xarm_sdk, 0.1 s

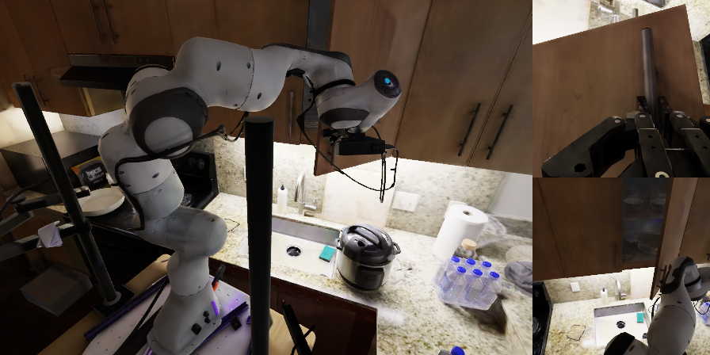R 504 -248 875, 62 42 -66, -57 82 0, 13. Camera -332 -444 1182, 77 43 -48, 49 -87 0
arm.set_servo_cartesian([503.7, -247.5, 875.2, -179.7, 48.8, -145.4])
arm.set_gripper_position(129)

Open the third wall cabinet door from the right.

arm.set_servo_cartesian([482.7, -301.8, 875.3, -180.0, 48.0, -143.5])
arm.set_gripper_position(4)
